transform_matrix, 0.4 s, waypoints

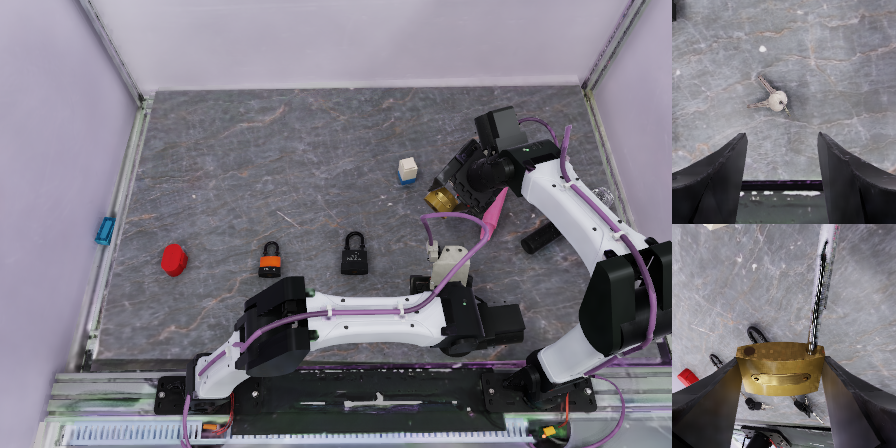R 343 -152 146, 41 25 -88, -55 -70 -46, 57. L 133 -111 101, 67 1 -74, -1 -100 -2, 50. Camera -160 37 979, 47 3 -88, 0 -100 -3
right matrix: 0.723 -0.553 0.413 0.343 -0.674 -0.696 0.248 -0.152 0.150 -0.458 -0.876 0.146; gripper: 0.057
left matrix: 0.744 -0.009 0.668 0.133 -0.022 -1.000 0.010 -0.111 0.667 -0.022 -0.744 0.101; gripper: 0.050

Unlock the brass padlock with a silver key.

right matrix: 0.985 -0.087 0.152 0.287 -0.153 -0.852 0.501 -0.070 0.085 -0.517 -0.852 0.109; gripper: 0.041
left matrix: 0.748 -0.010 0.664 0.131 -0.030 -0.999 0.019 -0.068 0.663 -0.034 -0.748 0.099
